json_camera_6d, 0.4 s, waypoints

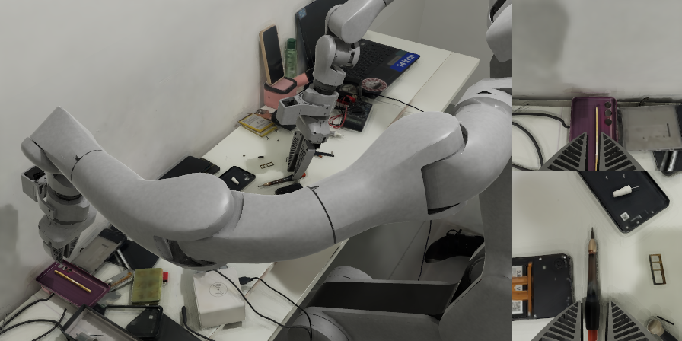R 101 0 1420, -24 80 55, -32 -60 74, 25. L -388 169 1096, -31 59 74, 55 -53 65, 11. Camera 926, -1 -78 -63
{"right": {"position": [0.101, 0.000, 1.420], "rotation": [-0.917, -0.003, -0.399, -0.319, -0.597, 0.736], "gripper": 0.025}, "left": {"position": [-0.388, 0.169, 1.096], "rotation": [-0.777, -0.609, 0.160, 0.548, -0.529, 0.648], "gripper": 0.011}}

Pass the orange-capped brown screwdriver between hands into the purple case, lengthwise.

{"right": {"position": [0.099, 0.008, 1.423], "rotation": [-0.912, 0.002, -0.410, -0.332, -0.592, 0.734], "gripper": 0.025}, "left": {"position": [-0.388, 0.168, 1.095], "rotation": [-0.779, -0.607, 0.158, 0.545, -0.532, 0.648], "gripper": 0.011}}
